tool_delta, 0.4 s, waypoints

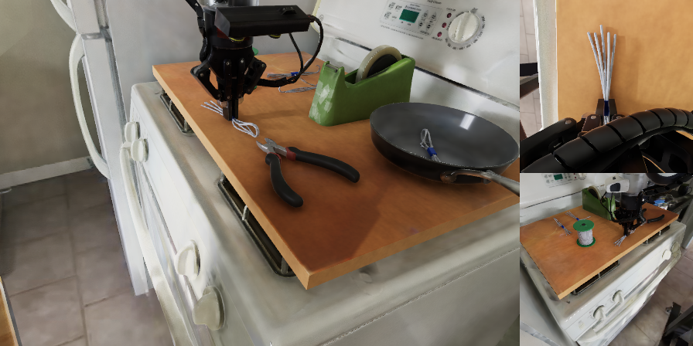R -39 255 566, 1 100 -2, 83 0 55, 8. Camera 336, 3 56 83, 100 -5 0

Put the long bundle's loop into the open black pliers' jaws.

R497499497500501499492
